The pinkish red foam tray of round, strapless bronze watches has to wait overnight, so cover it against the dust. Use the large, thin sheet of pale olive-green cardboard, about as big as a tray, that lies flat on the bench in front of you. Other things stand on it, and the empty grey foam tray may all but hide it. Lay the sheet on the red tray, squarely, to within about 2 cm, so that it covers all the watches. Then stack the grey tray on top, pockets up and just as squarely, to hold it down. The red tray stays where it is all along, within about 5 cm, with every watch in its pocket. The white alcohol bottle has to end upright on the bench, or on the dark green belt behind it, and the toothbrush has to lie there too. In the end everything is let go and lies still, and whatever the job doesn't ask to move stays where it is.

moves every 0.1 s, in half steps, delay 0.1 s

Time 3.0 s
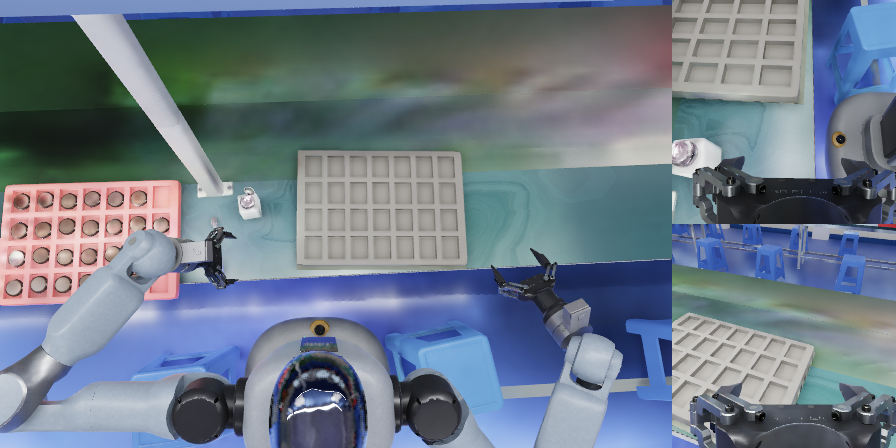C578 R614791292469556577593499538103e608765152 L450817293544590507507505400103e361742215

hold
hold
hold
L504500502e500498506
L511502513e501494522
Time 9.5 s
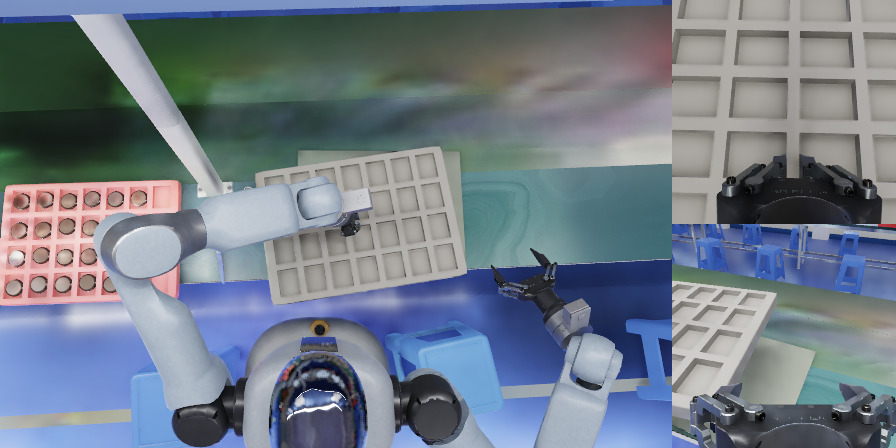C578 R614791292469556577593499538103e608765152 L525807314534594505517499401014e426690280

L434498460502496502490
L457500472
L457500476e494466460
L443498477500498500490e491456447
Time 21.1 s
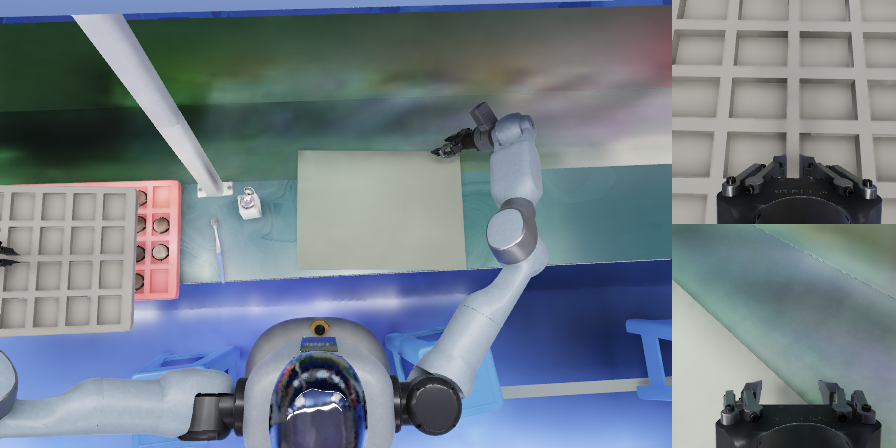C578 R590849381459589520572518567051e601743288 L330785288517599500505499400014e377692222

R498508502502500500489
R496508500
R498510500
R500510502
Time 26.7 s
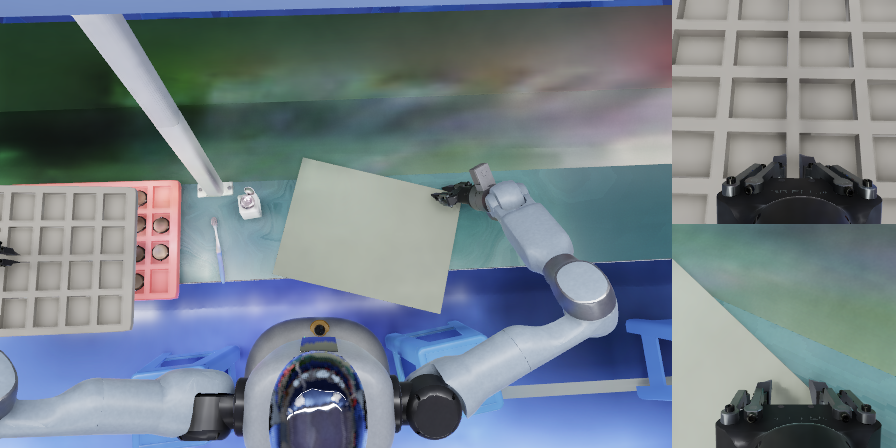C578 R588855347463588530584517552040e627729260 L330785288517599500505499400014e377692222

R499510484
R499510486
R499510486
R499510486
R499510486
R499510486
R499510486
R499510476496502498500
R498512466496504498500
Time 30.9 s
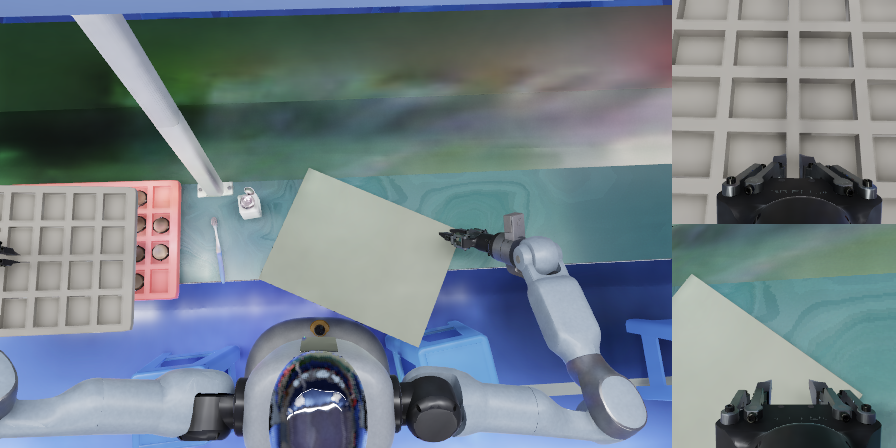C578 R589840312446577533584547527040e640747207 L330785288517599500505499400014e377692222

R501532406485522551500e482544425
R501526402487524555500e474548417
R499518396487526557500e468548414
R499508398491530558500e461548412
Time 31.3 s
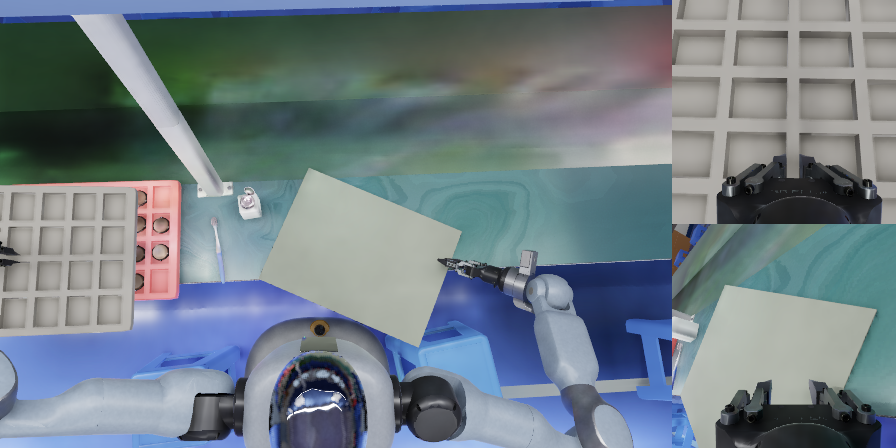C578 R587844293424555536562578511040e636756191 L330785288517599500505499400014e377692222

R499498402495530558500e454544414
R501494404497530556500e452542421
R507490412501528550500e450536429
R508490420502526544500e453530439
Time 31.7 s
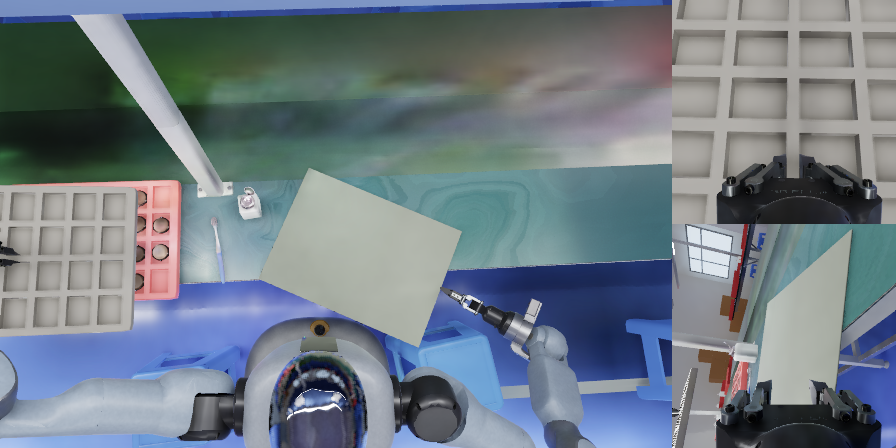C578 R586841273417521551524597500040e626765174 L330785288517599500505499400014e377692222

R507490434502522534500e458522452
R507492450503518526500e468516462
R506496470501512514500e479510479
R505502488500504504500e492504492
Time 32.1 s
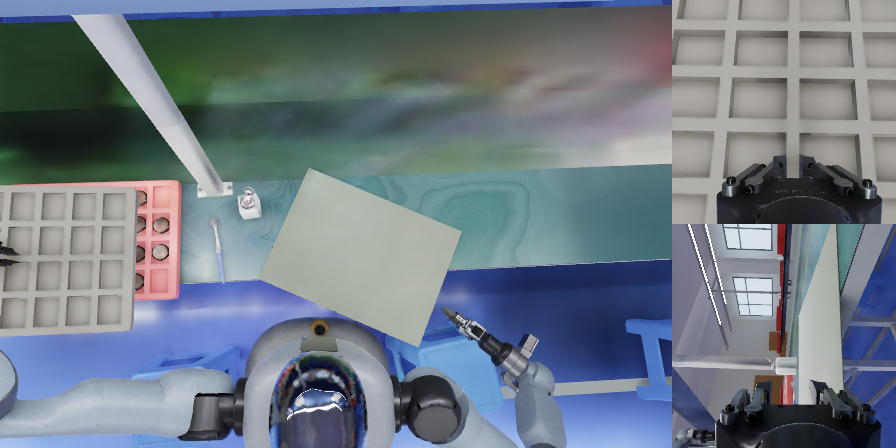C578 R586839260423500564500600500040e619769165 L330785288517599500505499400014e377692222

hold
hold
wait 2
R502512500
R500524500
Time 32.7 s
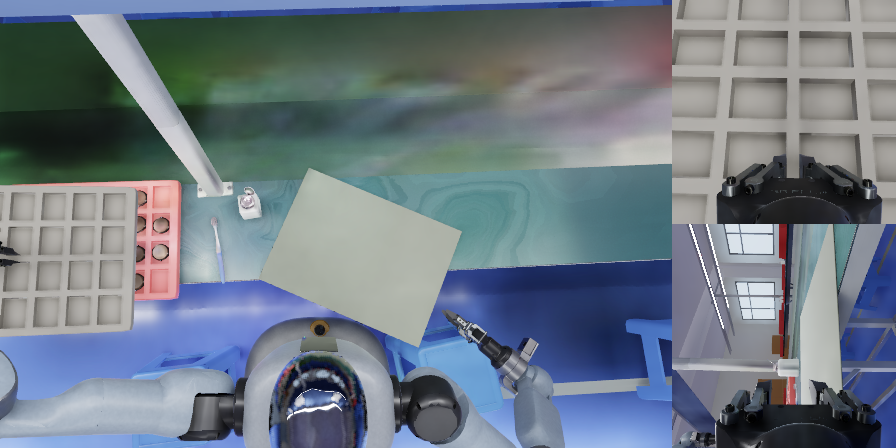C578 R587840260423499564499600500040e619770165 L330785288517599500505499400014e377692222

R500530500500502500500e519502527
R502530500e526496533
R500532496
R500530498
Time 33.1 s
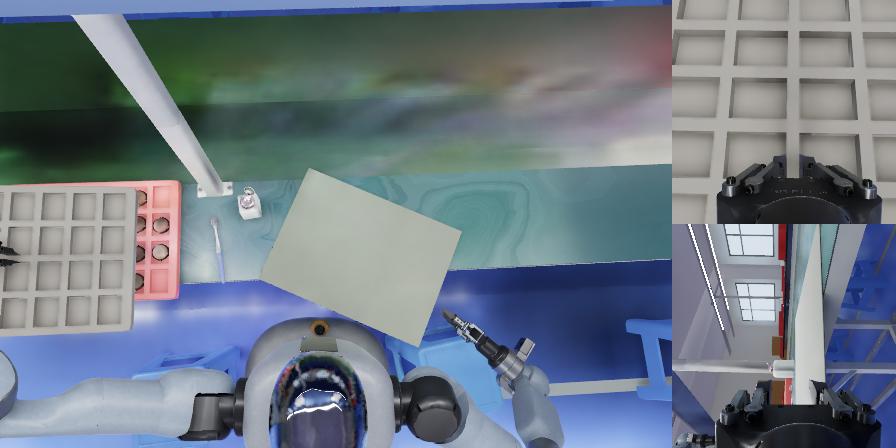C578 R587845260423499564499600500040e621771169 L330785288517599500505499400014e377692222

R500530500e513510527
R500532500500502500500e516508531
R500532500
R500524500
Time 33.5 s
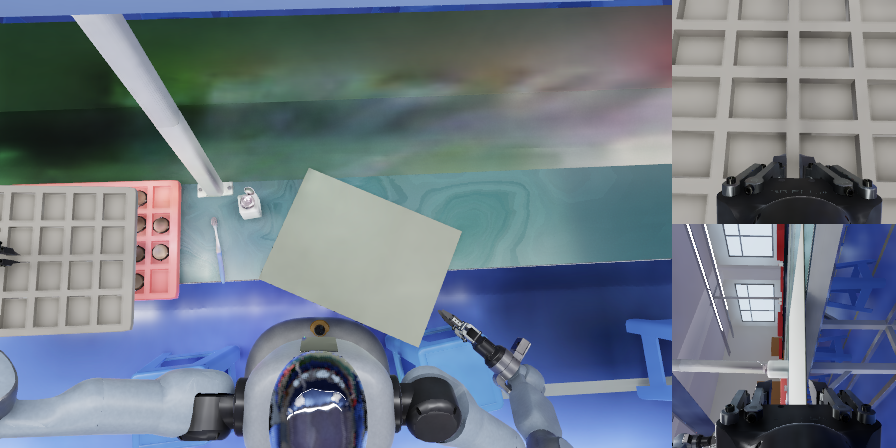C578 R587851260424499564499600500040e623774174 L330785288517599500505499400014e377692222

R492514508
R481510511500496500500e513502525
R475506515500494502500e518500533
R481504513
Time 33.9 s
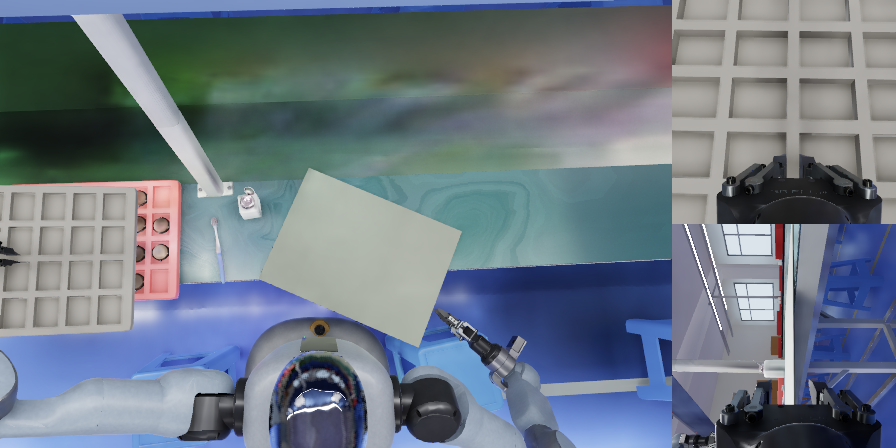C578 R584854262422499563499600500040e624776177 L330785288517599500505499400014e377692222

R479504511500494500500
R477502515500492500500
R475500519502492500500
R479500513e515496525
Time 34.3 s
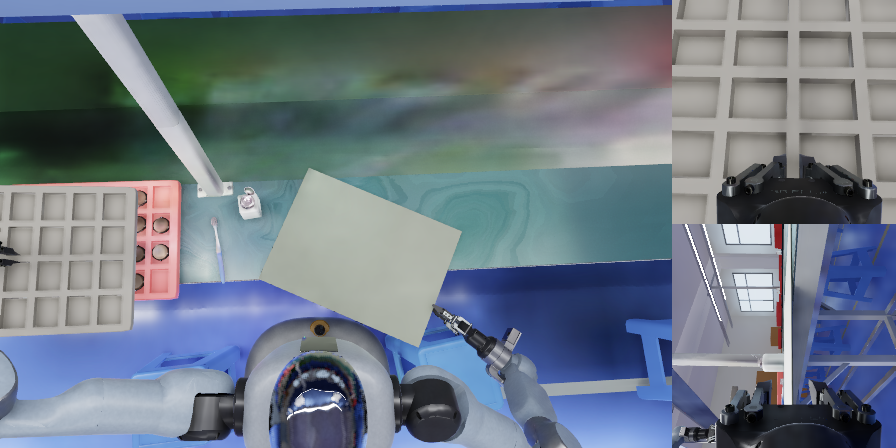C578 R580855265419499559499600500040e625777181 L330785288517599500505499400014e377692222

R488500507500498500460e513490519
R494500500498498500460
R496500500500500500473
R498500500500500500493
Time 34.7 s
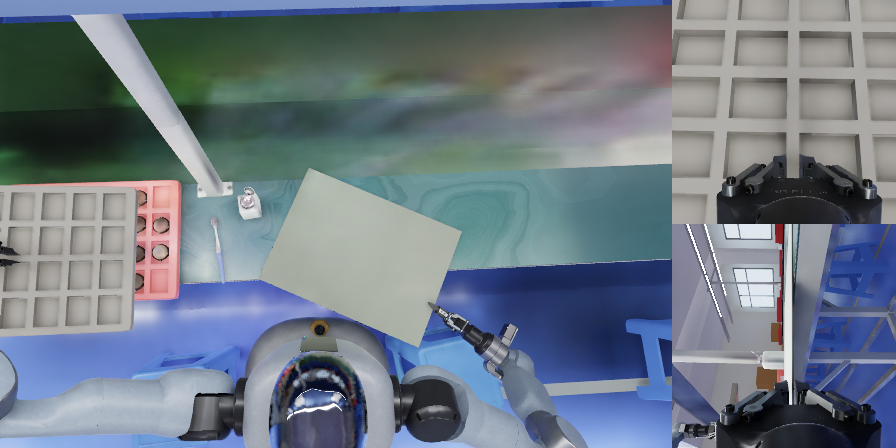C578 R579855265419499559499600500004e627776183 L330785288517599500505499400014e377692222

hold
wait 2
R498476502
R500456502
R500442504
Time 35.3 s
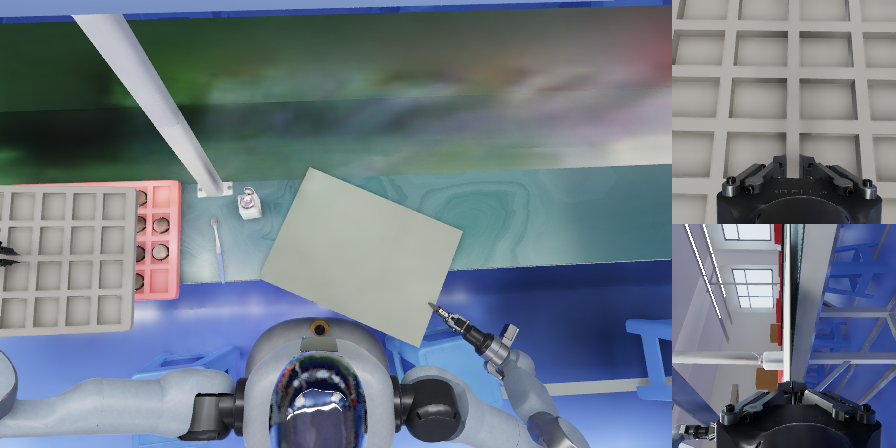C578 R579851266419499559499600500002e628771183 L330785288517599500505499400014e377692222

R496438504
R496430508500496500499e533424526
R497424512500494500499e534418540
R497428516502492500499
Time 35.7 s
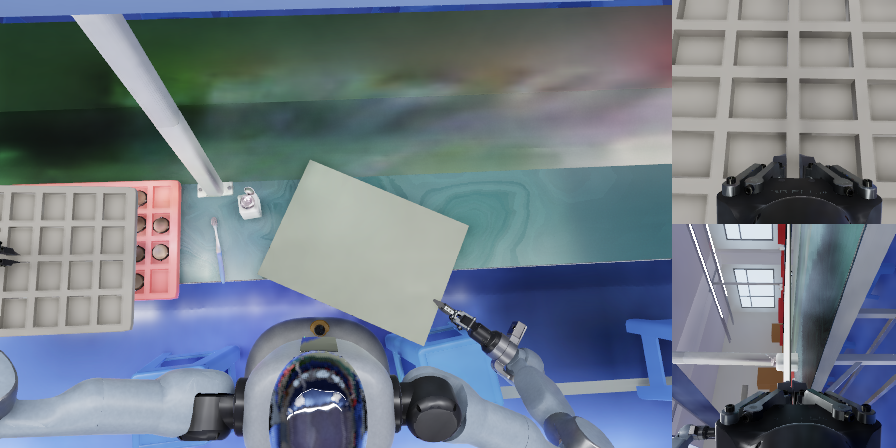C578 R580839268419500558499600500002e633760185 L330785288517599500505499400014e377692222

R495434514500492502499
R498462508
R496488500
hold
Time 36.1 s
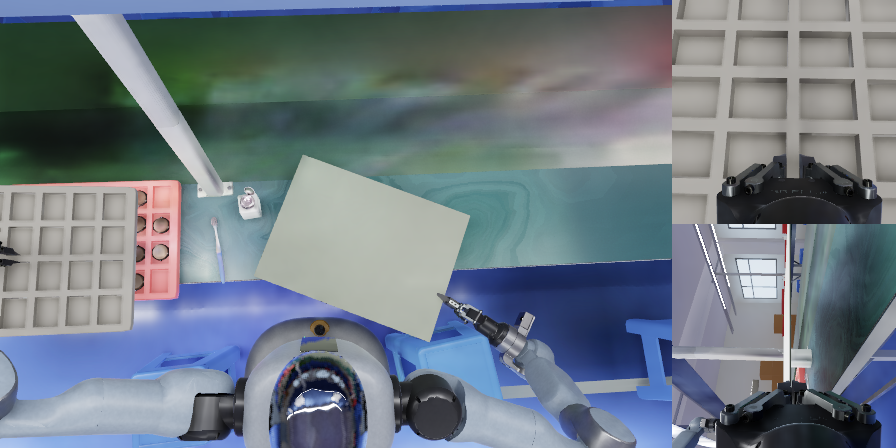C578 R579829270417499555499600500002e637749191 L330785288517599500505499400014e377692222

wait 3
R498498502e500500500
R492494506502498502499e502506504
R481492513504494504499e501514512
R473488521504490508499e503520522
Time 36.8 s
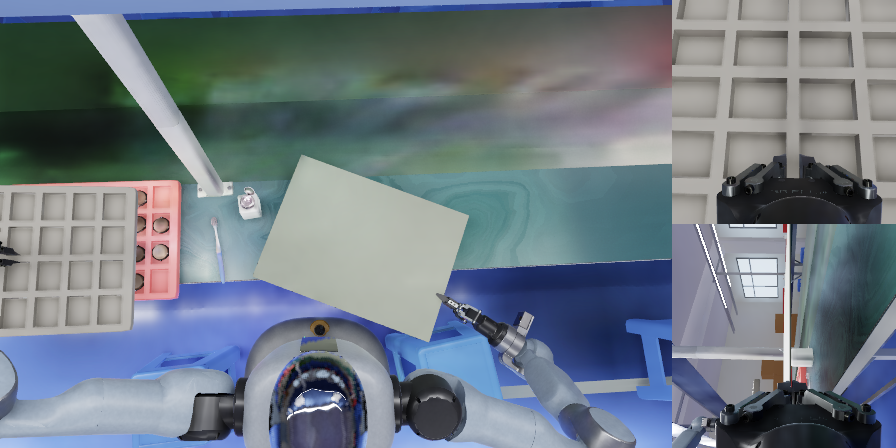C578 R577828271415497553497600500002e637750192 L330785288517599500505499400014e377692222

R468484528506488508499e505524528
R466480532506486508499e504522532
R464476534506484508499e506520538
R466474534508484506499e506518542
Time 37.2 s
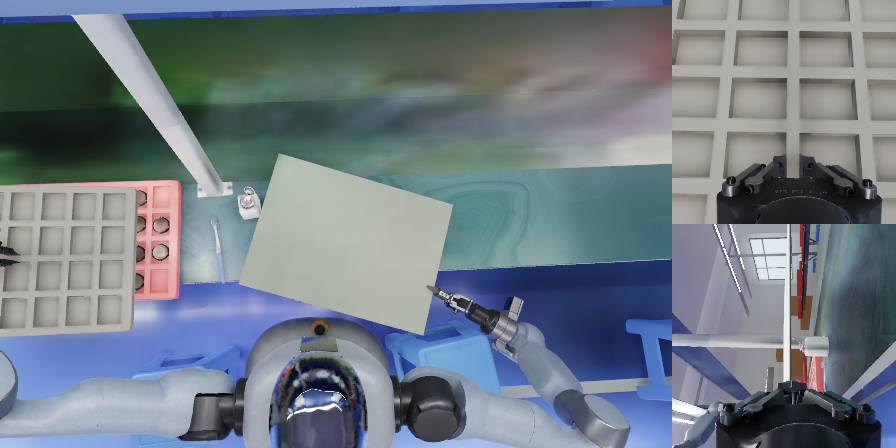C578 R571824276412490546491600503002e638754197 L330785288517599500505499400014e377692222

R468470534508482504499e506512544
R472468535506482504499e506508544
R478466535508484502499e506502544
R484468531506484498499e504496542
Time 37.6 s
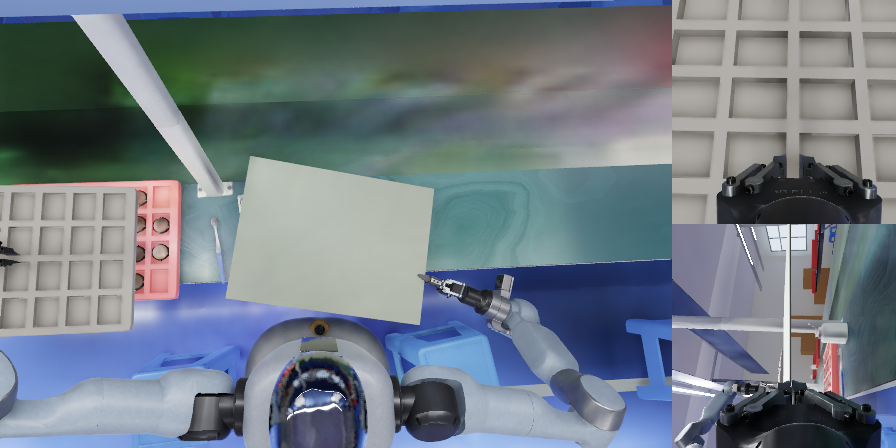C578 R565818282407485533486599505002e639757206 L330785288517599500505499400014e377692222

R488468529506484498499e504492538
R495468528506486498499e502490534
R499472524504490496499e503488526
R503476522504492494499e503484520
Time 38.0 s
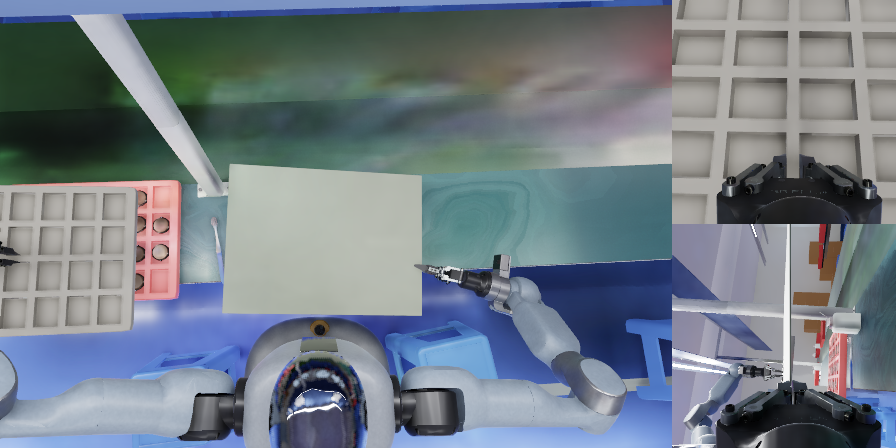C578 R562811289404485522486599508002e639755214 L330785288517599500505499400014e377692222

R501480516502494496499e501488518
R503484512502496498499e501490512
R504492506e500496508
R504498504e500498502
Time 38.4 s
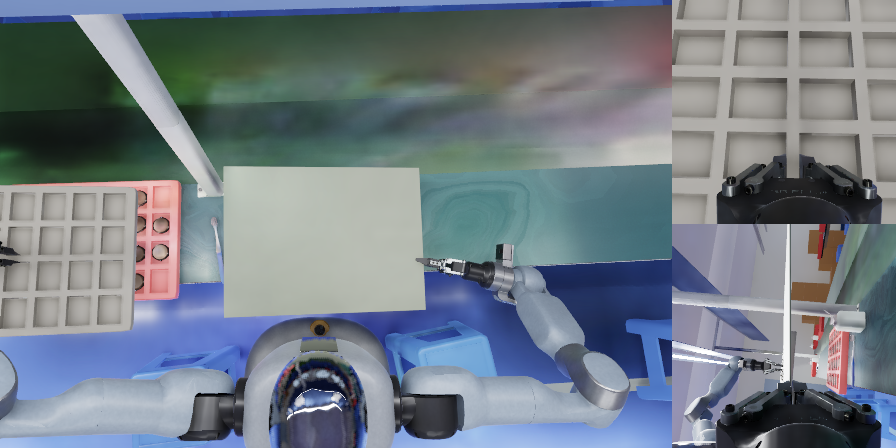C578 R562807291403486518487599509002e640753217 L330785288517599500505499400014e377692222

R504502502
hold
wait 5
R488500495502498498499
R476502493502496496499
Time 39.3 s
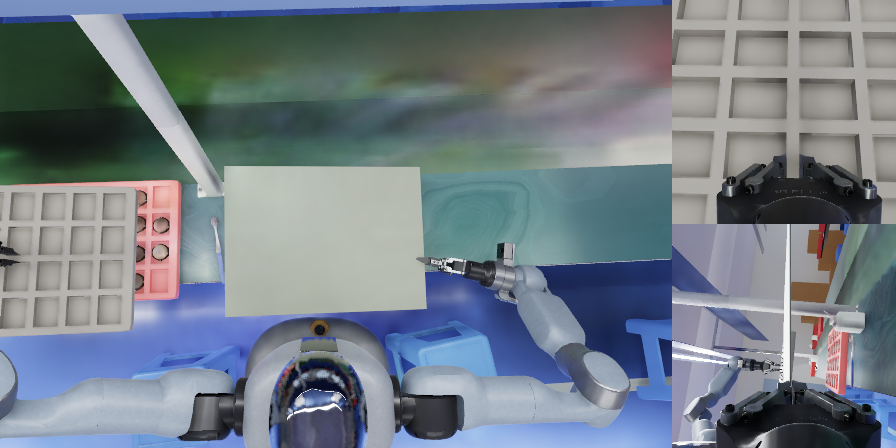C578 R562808291403487518488599509002e640753217 L330785288517599500505499400014e377692222

R468500490502494496499
R470500490502494496499
R470500490502494496499
R478498495
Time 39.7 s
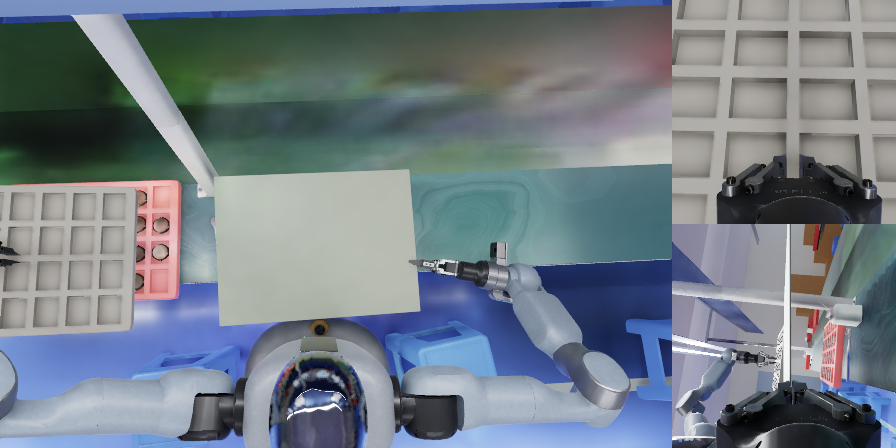C578 R557809289401490514491599509002e640753217 L330785288517599500505499400014e377692222

R476496499502496498499
R472500501
R468498500500498498499
R468498502e500498508
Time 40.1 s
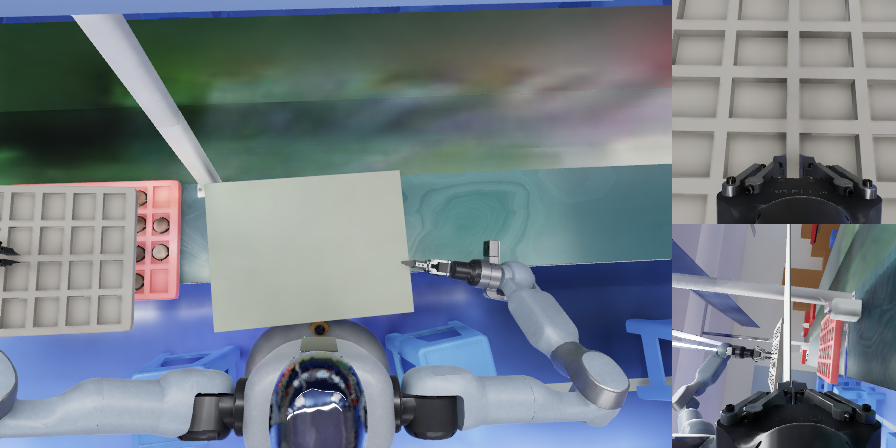C578 R552809289401492512493599510002e640754217 L330785288517599500505499400014e377692222

R468496502502498498499
R470500500
R468498500500498498499
R468500500
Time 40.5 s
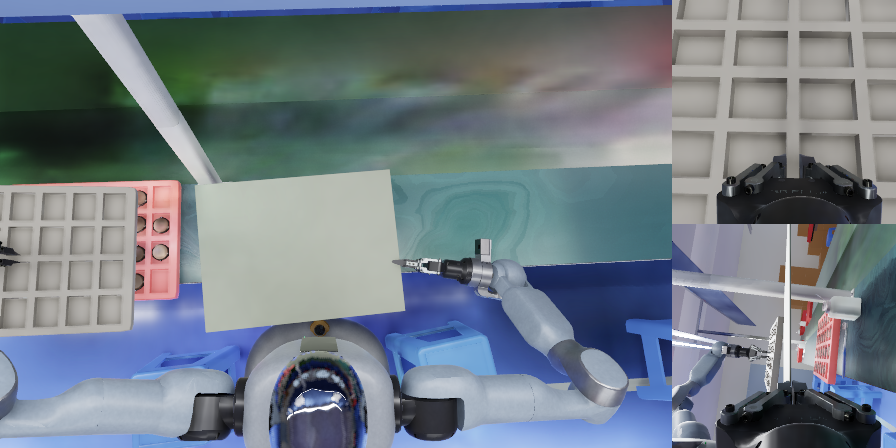C578 R546810289401494512495599510002e640754218 L330785288517599500505499400014e377692222

R468496500500498498499
R468498498
R468496496
R468498496
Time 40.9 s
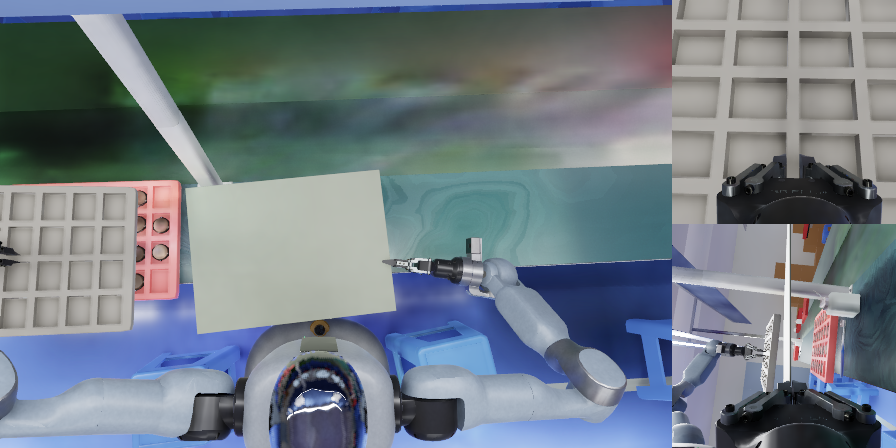C578 R541810289401495511496599509002e639756219 L330785288517599500505499400014e377692222

R468498496500498498499e499500512
R468498496e499498514
R468498496
R468500496
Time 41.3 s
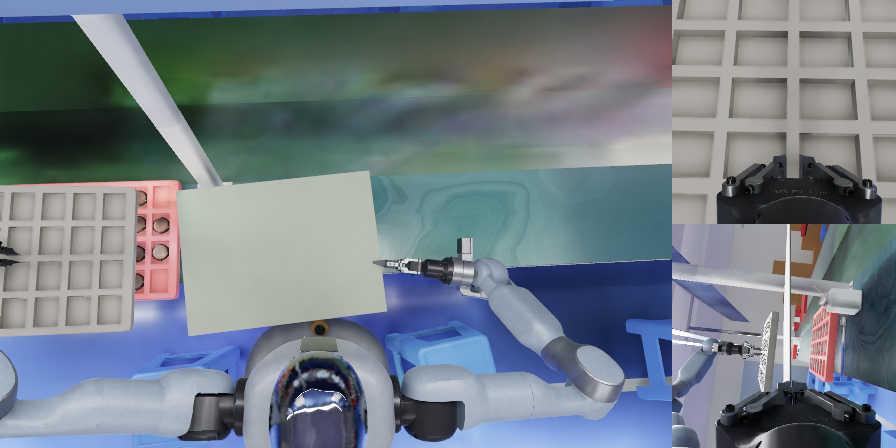C578 R535810289401496510497600509002e639756220 L330785288517599500505499400014e377692222

R468498494500500500499
R468498494
R468498492498498498499
R468500492
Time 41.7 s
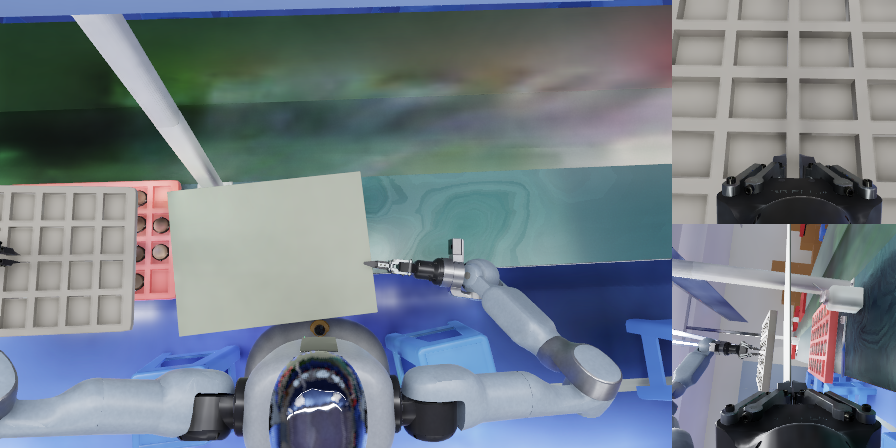C578 R528811288401498510499600508002e639758221 L330785288517599500505499400014e377692222

R468498494
R468498494e499500512
R468498494500502500499e499496512
R468498494
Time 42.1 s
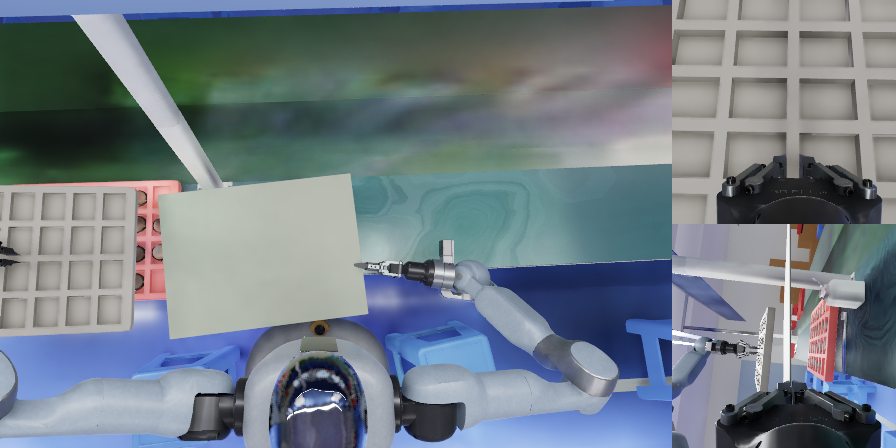C578 R523811287401498510499600508002e638759222 L330785288517599500505499400014e377692222

R480496493
R480496495
R474500495498500498499
R468498492
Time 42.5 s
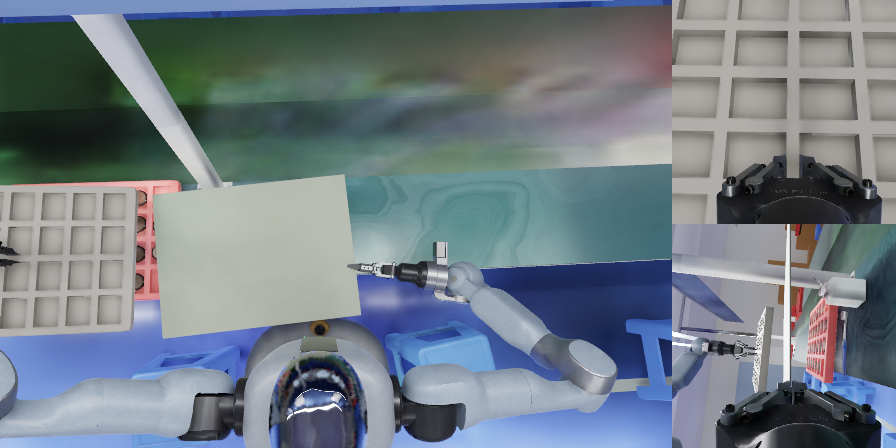C578 R518812286401499511500600507002e638761223 L330785288517599500505499400014e377692222

R468496492
R468498492
R468498492500502500499
R468498492e497502512
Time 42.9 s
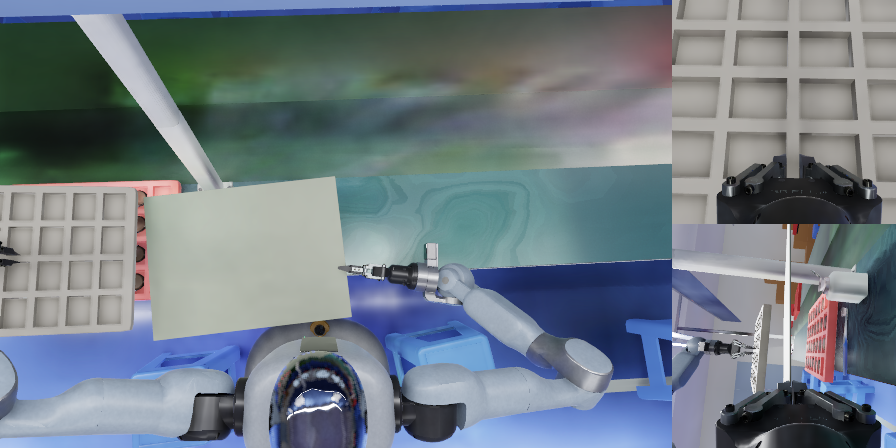C578 R512812285401500511500600507002e638762224 L330785288517599500505499400014e377692222

R468498490e497504514
R480496495
R480496495
R474498495498502500499
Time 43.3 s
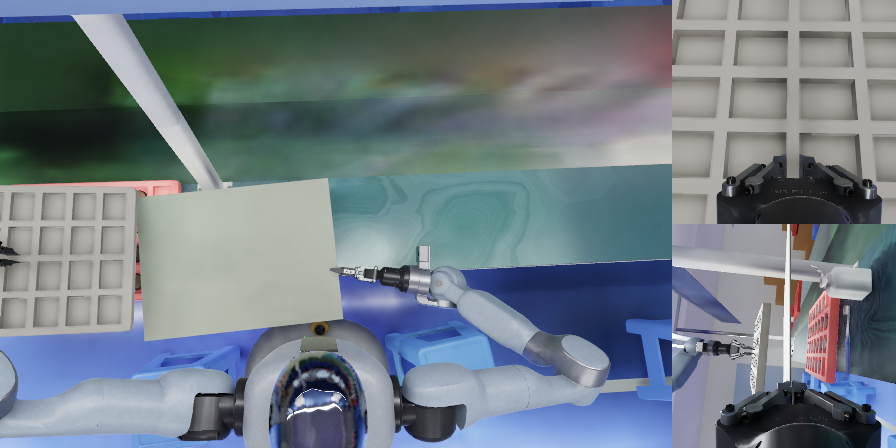C578 R508812284401500512501600507002e637764226 L330785288517599500505499400014e377692222

R468496492
R468496490
R470498490500502500499
R470498490
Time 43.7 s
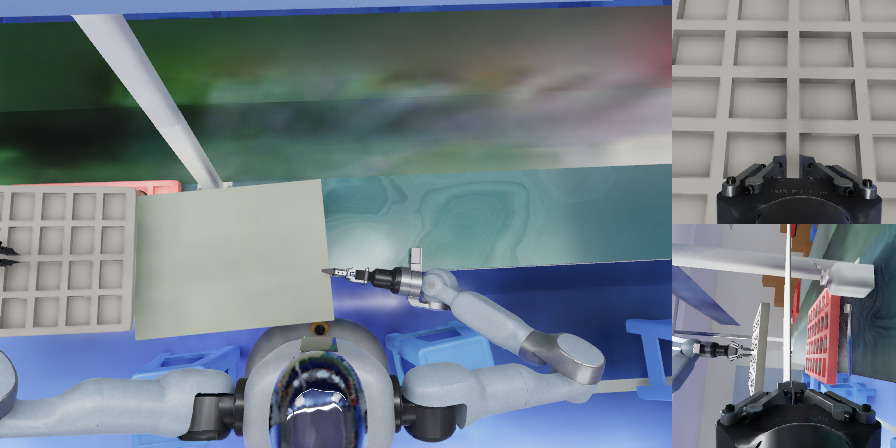C578 R502812283401500513501600506002e636767226 L330785288517599500505499400014e377692222

R468498490
R468496492500502502499
R480496493
R480498491
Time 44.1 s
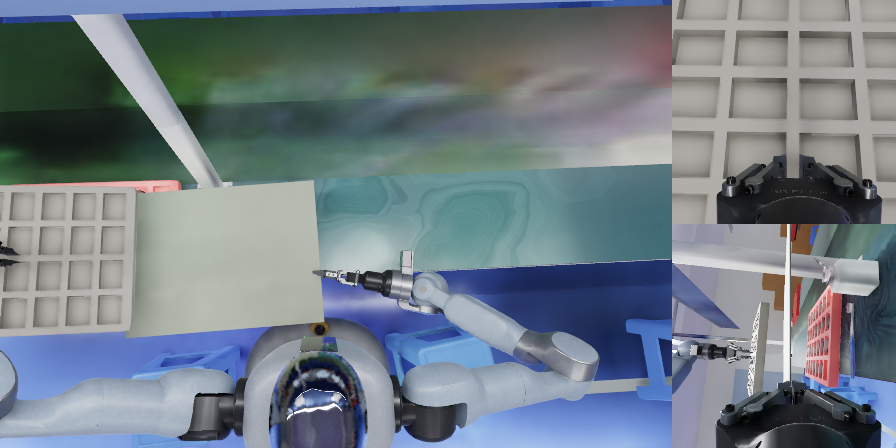C578 R496812282401500515501600506002e635770227 L330785288517599500505499400014e377692222

R474500495
R468496490498502500499
R470496490
R469496488
